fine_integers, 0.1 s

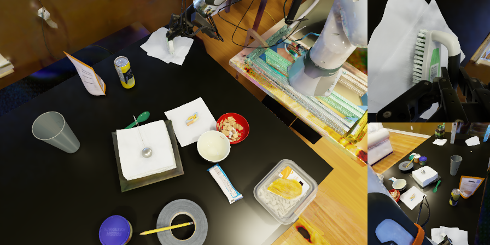R 227 -549 68, 63 -38 -67, 58 -34 74, 18. Camera 733 93 825, -31 -33 -89, -74 67 0
22729,-54934,6833,20558,11713,5126,1776

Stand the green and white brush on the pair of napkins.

23273,-55419,6627,20295,11594,5424,3
